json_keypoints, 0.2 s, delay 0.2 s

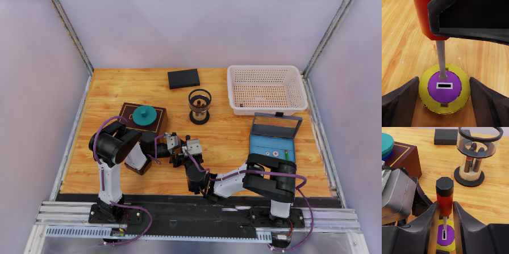R 248 31 143, 98 18 -1, 18 -98 2, 17. L 257 33 34, 18 -97 -17, -98 -18 -2, 65. Camera -167 0 976, 50 3 -86, 2 -100 -2
{"right": {"points": [129.7, 9.5, 143.9, 244.4, 49.4, 142.3, 251.1, 12.6, 143.2]}, "left": {"points": [235.1, 148.8, 55.1, 214.7, 25.0, 33.6, 298.5, 40.2, 35.3]}}

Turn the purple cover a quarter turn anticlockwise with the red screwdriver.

{"right": {"points": [129.0, 9.9, 135.7, 245.6, 39.7, 133.4, 249.0, 20.0, 133.8]}, "left": {"points": [230.6, 150.2, 48.7, 228.6, 30.5, 24.7, 272.4, 38.4, 23.1]}}
